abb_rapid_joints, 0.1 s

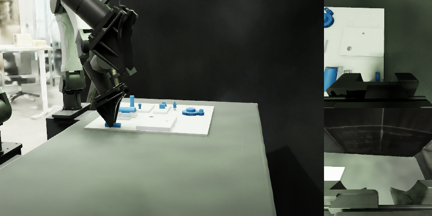R joints 1 71 70 -40 0 -1, 337 -243 236, 75 2 -66, 3 -100 1, 73. L joints -48 82 39 -27 -22 -46, 199 82 23, 50 2 -87, 3 -100 -1, 29. Camera 558 -1025 333, -17 96 -22, 98 18 0
T_ROB_R: MoveAbsJ [0.9,71.4,70.5,-40.2,0.0,-1.0], vmax, fine, tool0;
T_ROB_R: g_MoveTo 73.2;
T_ROB_L: MoveAbsJ [-48.0,81.7,38.9,-27.0,-22.4,-45.5], vmax, fine, tool0;
T_ROB_L: g_MoveTo 28.8;

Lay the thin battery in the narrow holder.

T_ROB_L: MoveAbsJ [-48.0,81.7,38.9,-27.0,-22.3,-45.5], vmax, fine, tool0;
T_ROB_L: g_MoveTo 0.0;
